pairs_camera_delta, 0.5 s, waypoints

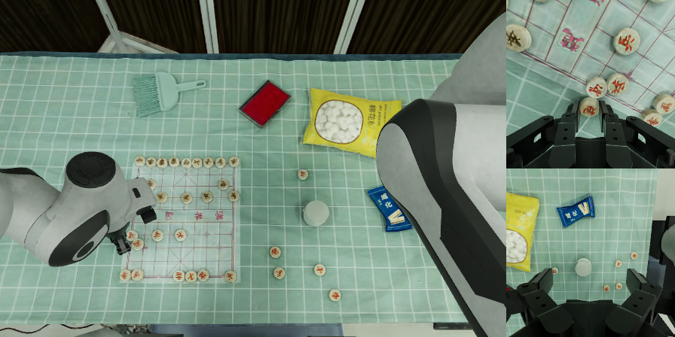R 244 14 607, -2 40 91, -1 91 -40, 85. L -306 155 844, -19 47 86, 49 81 -33, 22. Camera 866, 1 -38 -92

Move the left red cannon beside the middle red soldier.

L: position x=+7 y=-9 z=-23 rotation rx=+0.1 ry=-2.7 rz=-7.0 grip=-22
